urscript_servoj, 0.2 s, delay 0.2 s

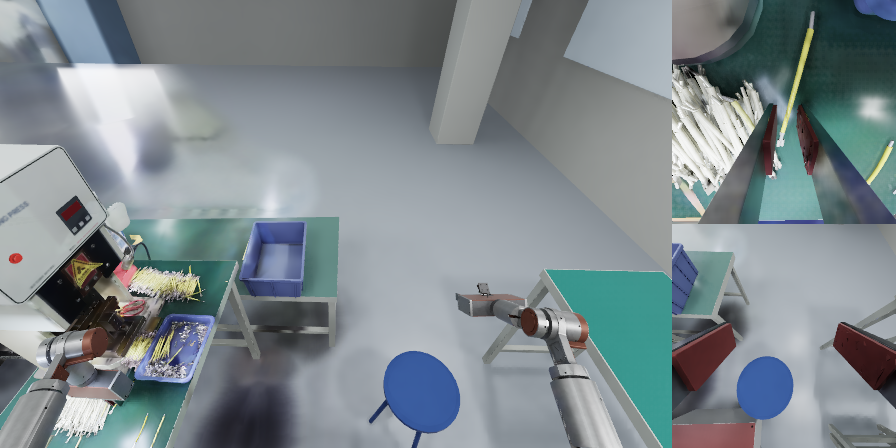R joints 109 -76 -86 -78 16 53 -8, 606 -441 167, 71 -3 -70, 0 -100 3, 84. L joints -92 -80 77 -80 -9 85 17, 358 633 13, -1 0 -100, -5 -100 0, 16. Torso joints 308. Base. Camera 59 2 955, 75 0 -66, 0 -100 0
servoj([1.9076, -1.3213, -1.5042, -1.3577, 0.2851, 0.9275, -0.1462]) # right
rq_move(0) # right
servoj([-1.6071, -1.3941, 1.3489, -1.3880, -0.1615, 1.4765, 0.3009]) # left
rq_move(206) # left
set_torso([0.308])
set_base([0.000, 0.000, 0.0000])

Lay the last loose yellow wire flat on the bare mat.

servoj([-1.6084, -1.3937, 1.3489, -1.3855, -0.1617, 1.4757, 0.3013]) # left
rq_move(255) # left
set_base([0.000, 0.000, -0.0001])
